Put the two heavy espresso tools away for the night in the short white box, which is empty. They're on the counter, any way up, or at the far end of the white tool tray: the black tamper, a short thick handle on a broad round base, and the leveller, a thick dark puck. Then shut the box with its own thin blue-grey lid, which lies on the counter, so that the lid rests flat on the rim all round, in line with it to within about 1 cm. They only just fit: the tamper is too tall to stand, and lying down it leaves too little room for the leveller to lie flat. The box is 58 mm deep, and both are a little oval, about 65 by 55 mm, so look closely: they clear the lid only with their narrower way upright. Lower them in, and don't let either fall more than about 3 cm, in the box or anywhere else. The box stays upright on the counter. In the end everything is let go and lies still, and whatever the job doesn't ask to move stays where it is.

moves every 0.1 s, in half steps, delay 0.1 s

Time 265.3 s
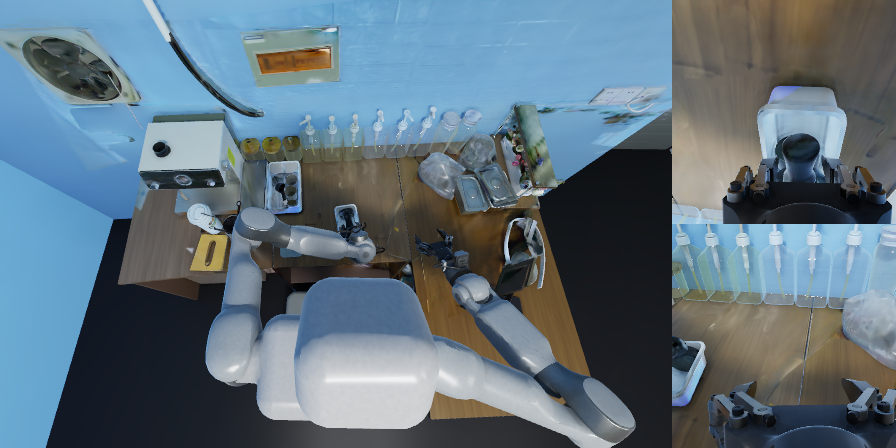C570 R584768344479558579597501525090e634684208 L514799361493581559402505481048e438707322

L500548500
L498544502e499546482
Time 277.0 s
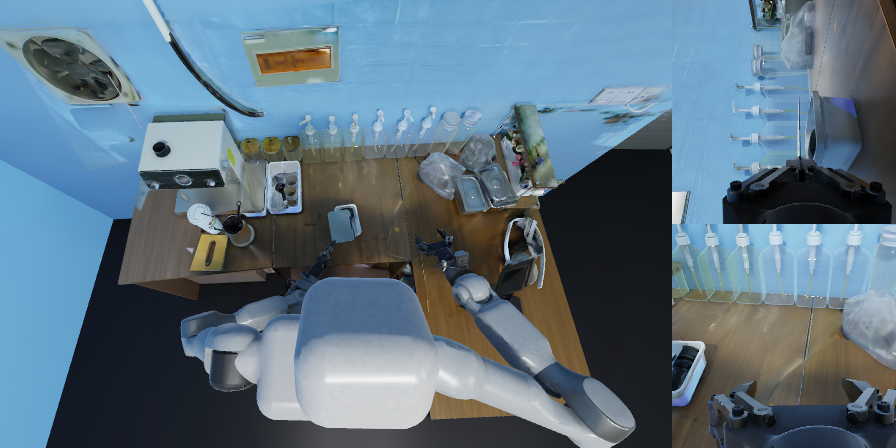C570 R584768344479558579597501525090e634684208 L501800345551505586498600496002e394749250

L513500514e520516488
L505498505e513512481
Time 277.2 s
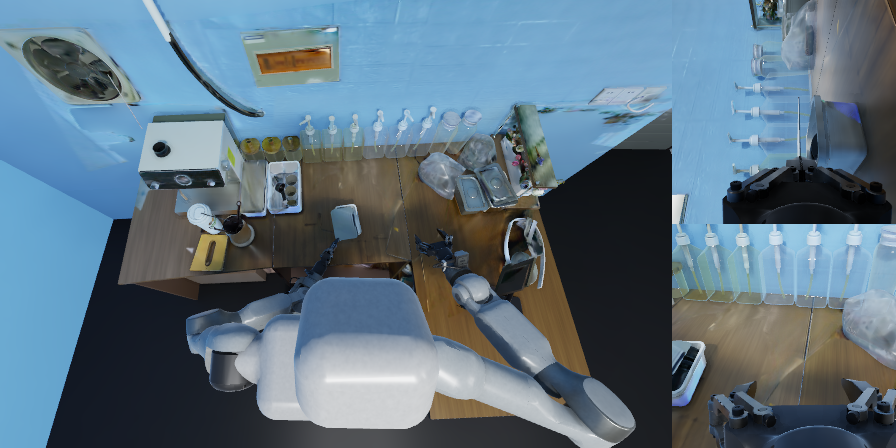C570 R584768344479558579597501525090e634684208 L503800347551504586498600496002e397751251

hold
hold
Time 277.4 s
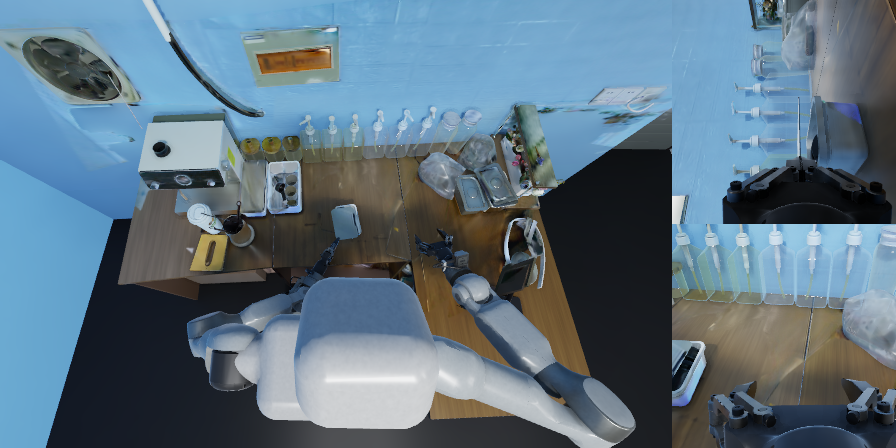C570 R584768344479558579597501525090e634684208 L503800347551505586498600496002e398752249

L502496500
L502496500
